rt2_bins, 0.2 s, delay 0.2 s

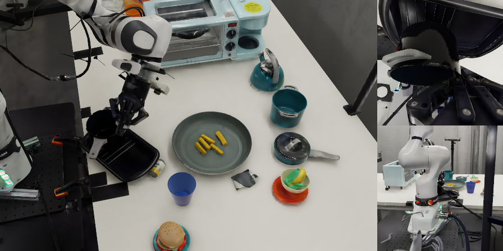R 347 -30 115, -50 -52 -69, 72 -69 -1, 5. Camera 363 -846 1031, 15 65 -75, 97 -23 0

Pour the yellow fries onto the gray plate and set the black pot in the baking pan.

0 128 128 123 127 127 127 255
